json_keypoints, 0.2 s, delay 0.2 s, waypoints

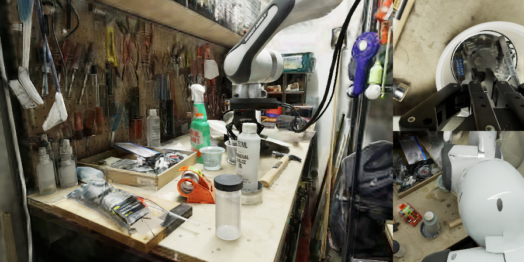R 556 -309 46, -1 1 -100, 91 42 -1, 14. Camera 313 492 264, 46 -87 -18, -88 -47 -2
{"arm": {"points": [556.9, -310.0, 166.2, 540.4, -316.0, 46.3, 571.0, -301.9, 46.1]}}

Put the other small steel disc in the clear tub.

{"arm": {"points": [555.9, -309.1, 166.9, 535.5, -317.5, 47.1, 574.5, -299.6, 46.8]}}
